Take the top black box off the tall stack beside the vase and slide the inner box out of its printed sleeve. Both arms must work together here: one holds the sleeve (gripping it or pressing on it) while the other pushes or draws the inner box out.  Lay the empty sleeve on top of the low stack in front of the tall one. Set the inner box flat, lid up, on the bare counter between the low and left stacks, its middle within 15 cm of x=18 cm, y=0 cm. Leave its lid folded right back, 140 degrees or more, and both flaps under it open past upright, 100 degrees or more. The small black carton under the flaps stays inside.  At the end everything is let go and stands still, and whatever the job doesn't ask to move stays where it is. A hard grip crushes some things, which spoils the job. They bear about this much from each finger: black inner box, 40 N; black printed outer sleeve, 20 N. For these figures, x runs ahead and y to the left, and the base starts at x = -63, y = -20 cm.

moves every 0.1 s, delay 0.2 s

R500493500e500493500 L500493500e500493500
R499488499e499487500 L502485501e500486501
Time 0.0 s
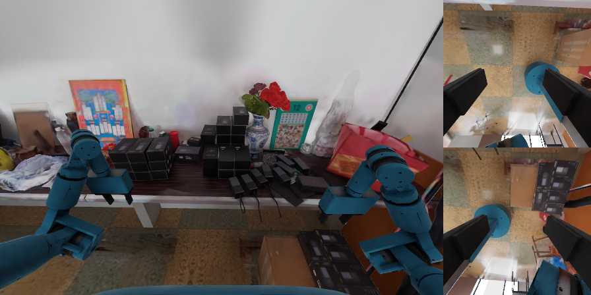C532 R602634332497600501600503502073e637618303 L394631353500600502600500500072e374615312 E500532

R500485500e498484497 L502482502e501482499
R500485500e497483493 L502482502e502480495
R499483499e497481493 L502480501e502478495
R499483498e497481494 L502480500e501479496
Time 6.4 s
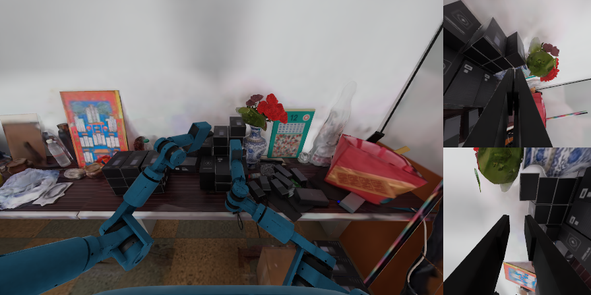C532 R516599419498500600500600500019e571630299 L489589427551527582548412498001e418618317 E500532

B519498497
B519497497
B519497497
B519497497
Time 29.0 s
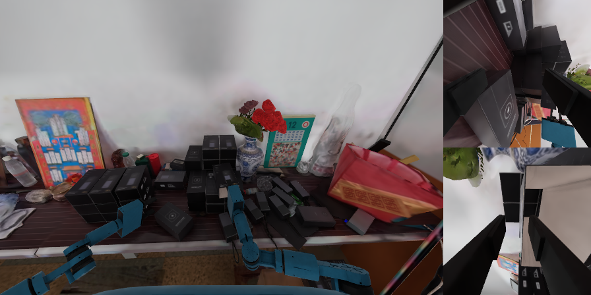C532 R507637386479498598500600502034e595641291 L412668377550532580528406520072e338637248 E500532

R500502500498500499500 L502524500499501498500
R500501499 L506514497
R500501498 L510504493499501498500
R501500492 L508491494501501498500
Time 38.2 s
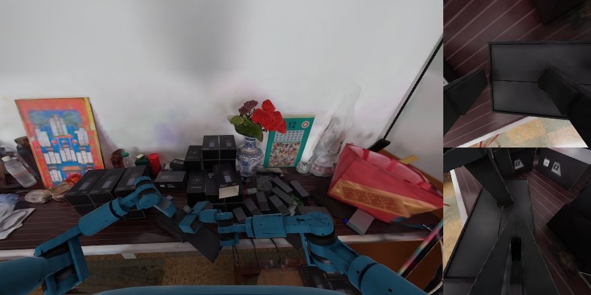C532 R449676366432562540551500586001e572613314 L429677373504596528587511452072e373628306 E500532

L499500499
L499499498499498501500
L498499496497499502500
L497499495496500502500
L498499497496500502500e511501503
L499499498496500503500e513501504
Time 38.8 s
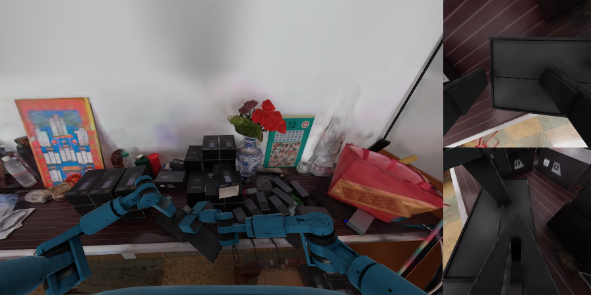C532 R449676366432562540551500586001e572613314 L428677372501597525588511454072e374628306 E500532

Re500507495 L501498498495500503500
Re500508494 L500497499494500503500
R500501498 L500497500494500503500
L501497500494500503500
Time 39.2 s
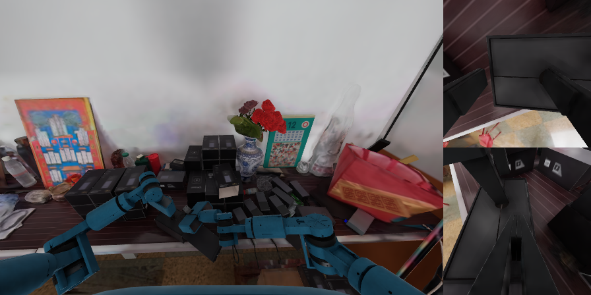C532 R449676365432562540550500586001e572614313 L427676371497598518588511453072e378626309 E500532

L500497500493500504500
L500496500492500505500
L500495499492501505500
L500495499492501504500
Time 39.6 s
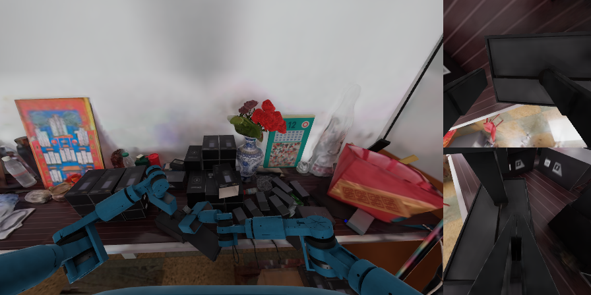C532 R449676365432562540550500586001e572615313 L427676370491599507587511452072e383622314 E500532

L497493495493500504500e515492508
Re499506496 L495490491493500504500e511495505
Re499506495 L493492486496500502500
L491494484
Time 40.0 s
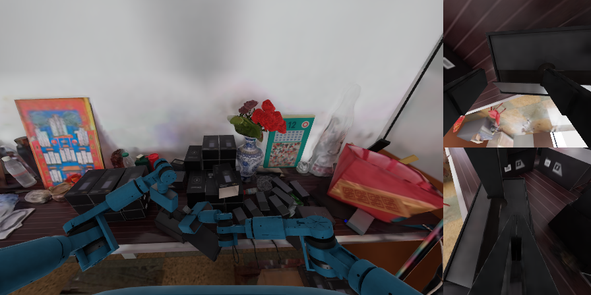C532 R449676365432562540550500586001e572615313 L426673369485599496586511450072e388618318 E500532

L490498483
L490501483
L493502487
L495502492
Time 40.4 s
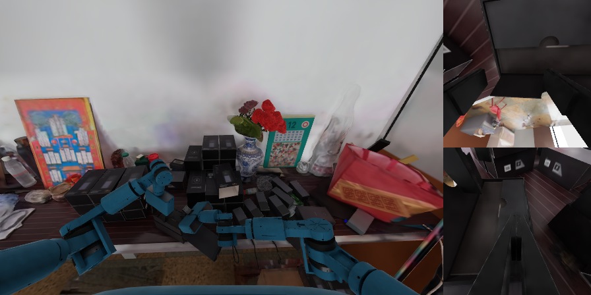C532 R449676365432562540550500586001e572617312 L423671363483598494586511449072e386620316 E500532

L498501497
hold
hold
hold
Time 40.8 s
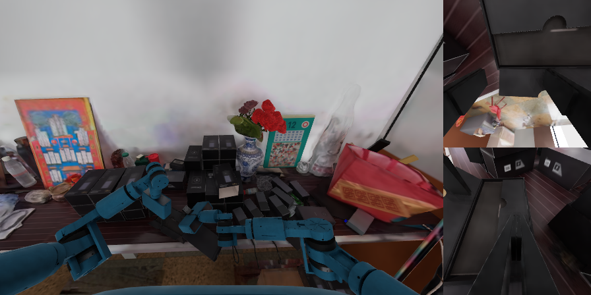C532 R449676365432562540550500586001e572617312 L421672359483598494585511449072e384622314 E500532

hold
hold
R500498500 L502499503
R500495501 L503498506501498500500
R497491495500498499500 L506498512502497499500
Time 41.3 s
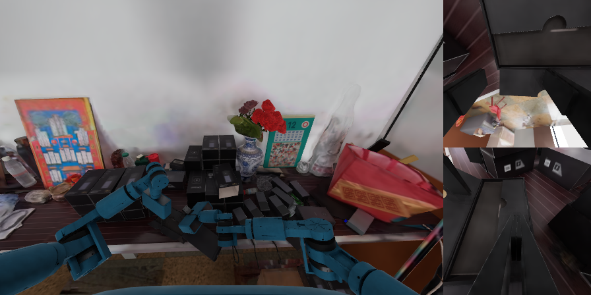C532 R449676365432562540550500586001e572616312 L421672359483598494586511450072e384622314 E500532

R494488490 L510499516503496498500
R490492482501497500500e497505495 L508503513502498499500
R487499476501495500500e495510491 L506507509501500499500
R489505480500496500500 L504509506
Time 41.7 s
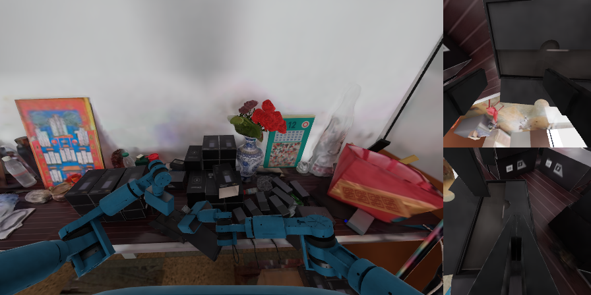C532 R448674363433563539549499587001e572615313 L424672364485599496588511454072e386621316 E500532

R492508487 L503509504
R496509494 L502508502
R499507498 L501507501
R500505500 L500506501
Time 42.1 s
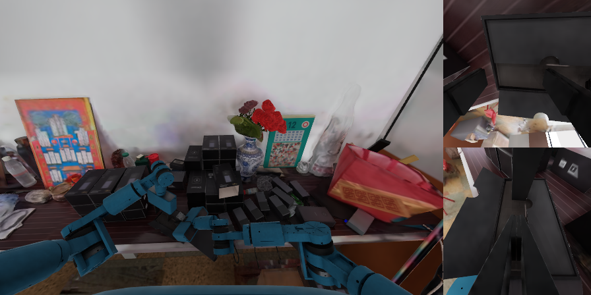C532 R444676355431563536545499589001e570618310 L425675367486599497588511455072e387621316 E500532

R500504500 L500505500
R500502500 L500503500
hold
hold
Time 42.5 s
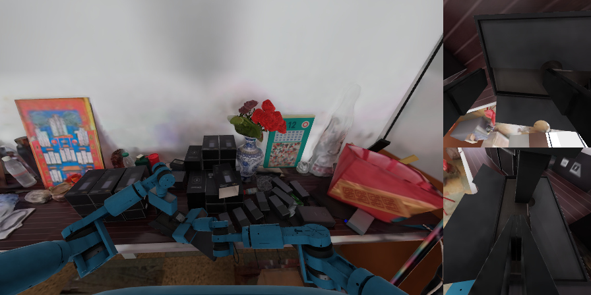C532 R443677355431562536545499589001e570620309 L425677367486599497588511454072e388621316 E500532

hold
L502500502501499500500
R500499500 L503499504
L503499505503499499500
L503500507504500498500
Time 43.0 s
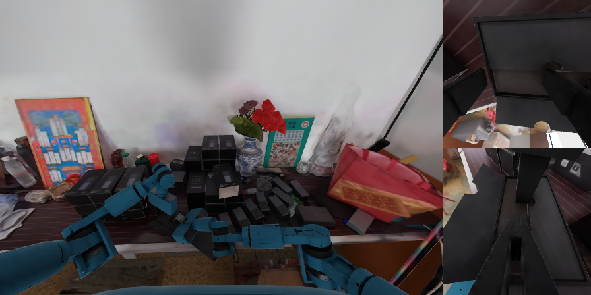C532 R443677355431562536545499589001e570620309 L426677368486599497588511454072e388621315 E500532

L503500505504500498500
L501499503504499498500
L501499501505499498500
L500498501505499497500
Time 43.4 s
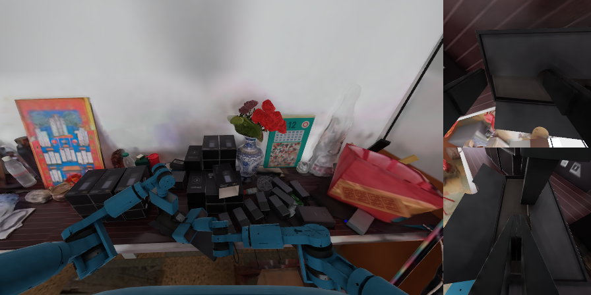C532 R443677355431562536545498589001e569620309 L427677369488599502588511454072e387622315 E500532

L500497501506499497500
L500496501507499497500
L501494502506500497500
L502492504506500497500
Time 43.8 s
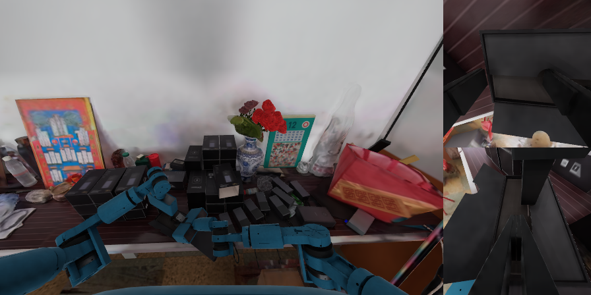C532 R444677355431562536545498589001e569620309 L427677369492599509589511455072e384625312 E500532

L504490509504499498500
L506490513
L508491517
L509494517
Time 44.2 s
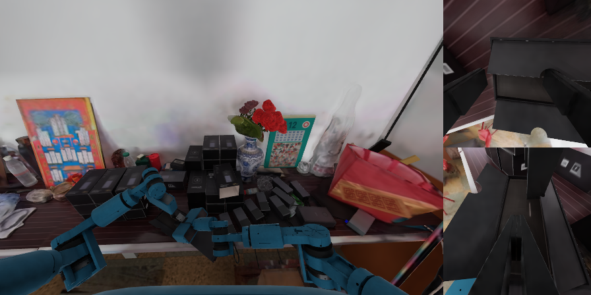C532 R444677355431562536545498589001e569620309 L428674371495598517589512456072e381626310 E500532

L509497517
L508500516
L506500512
L504500507
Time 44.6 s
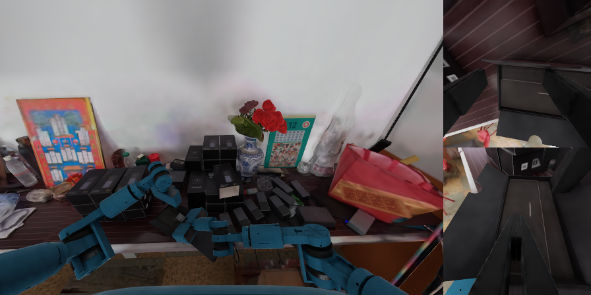C532 R444677355431562536545498589001e569620309 L431672379496598517590512457072e386622315 E500532

L502500503
hold
hold
hold
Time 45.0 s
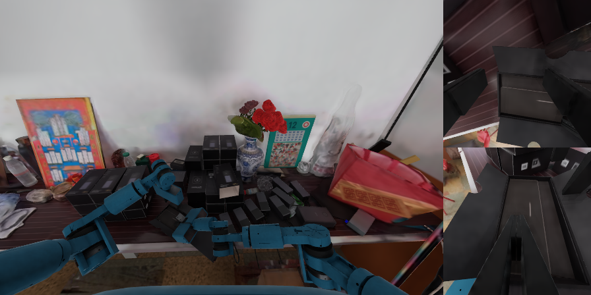C532 R444677355431562536545498589001e569620309 L433672382496598518590512457072e388620316 E500532

hold
R502497500 L499497498
R503493500 L498495497
R507485501 L496490494
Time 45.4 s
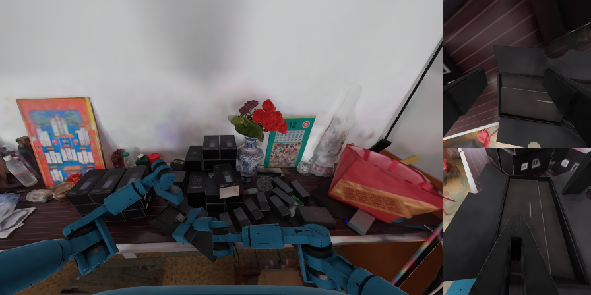C532 R444677355431562536545498589001e569620309 L433672382496598518590512457072e388620316 E500532

R510479501 L495485490500501499500
R519473500500500502500 L495482489501501497500
R527469497 L495481489501500497500
R532470496501500501500 L496481488501500496500
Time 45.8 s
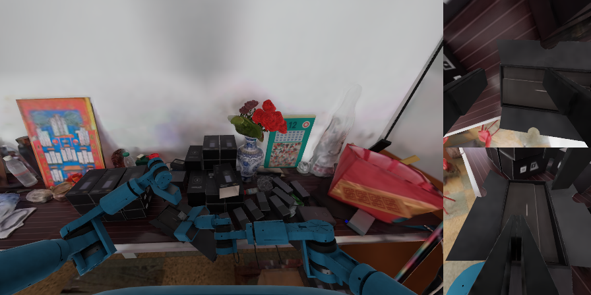C532 R447671354431563535545499589001e575618311 L432667379497598518589511456072e386620316 E500532

R531470495502500502500e534507500 L497481488501501496500
R526476495e527511496 L497484489501500496500
R521482495 L498486490501500497500
R514487497 L498490493
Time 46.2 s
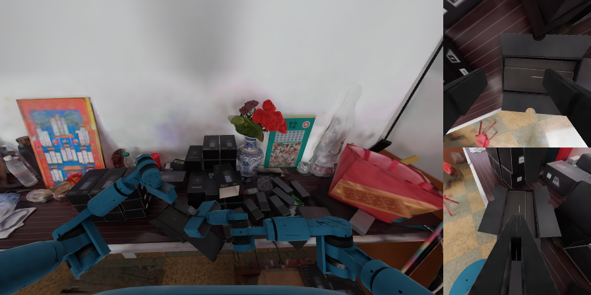C532 R458660352430561536545499589001e587618314 L431659375502598519589507455072e382621315 E500532

R509491499 L499494496501500499500
R504495501e503507495 L499497498
R501498502e501508494
hold
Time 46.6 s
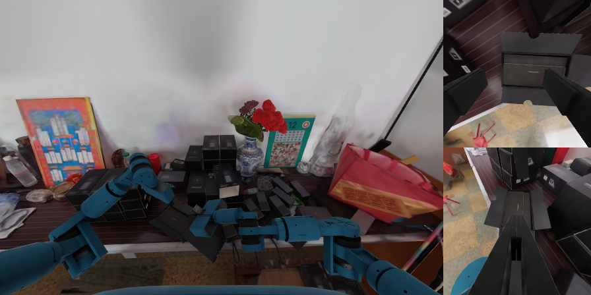C532 R465654351429561536545499589001e593619314 L430655372505598520589505455072e380621314 E500532

hold
hold
R501499500500500501540
R501499500500500501540
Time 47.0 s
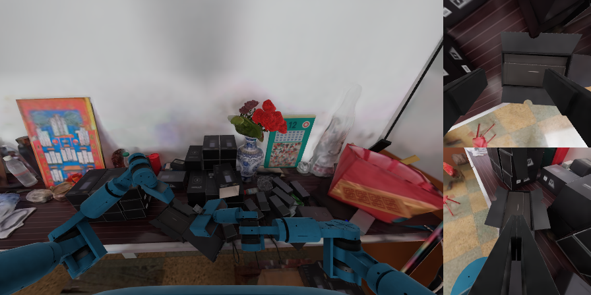C532 R465654350429560536545499589001e593620313 L430655371505598521589504455072e380621314 E500532

R500500500500500500540
R500500500500500500540
R500499500500500500528
R500500500500500500512
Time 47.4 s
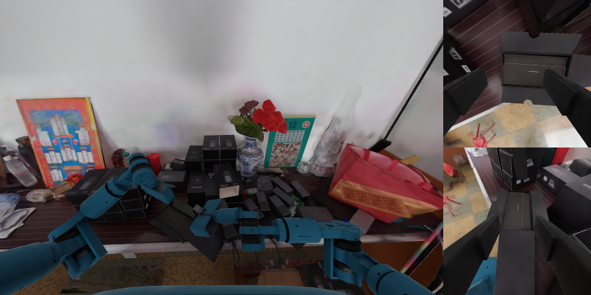C532 R465654350429560536545500589052e594621312 L430655371505598521589504455072e380621314 E500532

hold
hold
hold
hold
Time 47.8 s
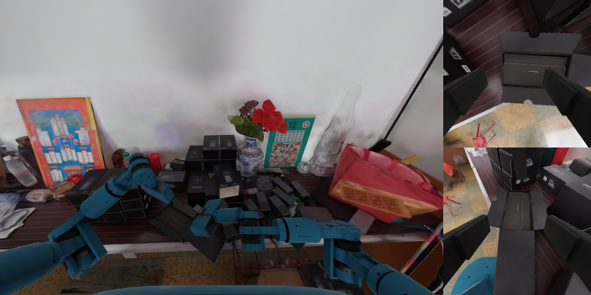C532 R465654350429560536545500589071e594621312 L430655371505598520589504455072e380621314 E500532

hold
hold
hold
hold
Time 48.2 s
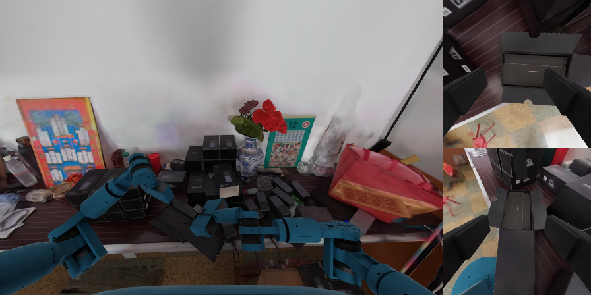C532 R465654350429560536545500589071e594621312 L430655371505598520589504455072e380621314 E500532

hold
hold
hold
hold
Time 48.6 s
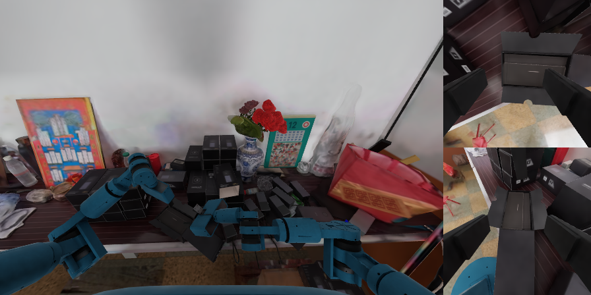C532 R465654350429560536545500589071e594621312 L430655371505598520589504455072e380621314 E500532

hold
hold
hold
hold
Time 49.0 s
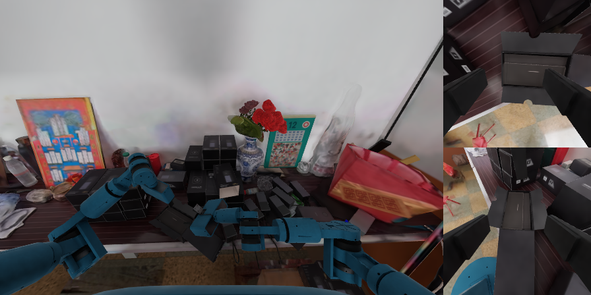C532 R465654350429560536545500589071e594621312 L430655371505598520589504455072e380621314 E500532

done
